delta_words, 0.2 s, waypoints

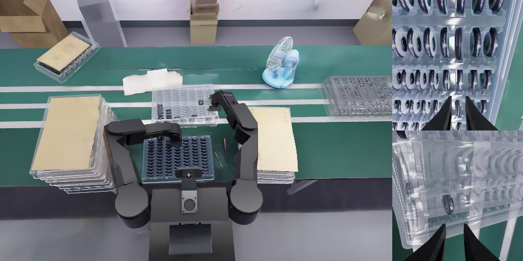R 119 1237 810, -15 93 33, -6 -34 94, 20. L -100 1278 567, 0 100 0, -6 0 100, 15. Camera 1360, 1 89 46, 100 -1 0

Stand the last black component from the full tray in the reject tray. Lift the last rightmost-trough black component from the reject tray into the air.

R left 5 down 7 near 3 ccw 1 open 1 L right 0 close 1
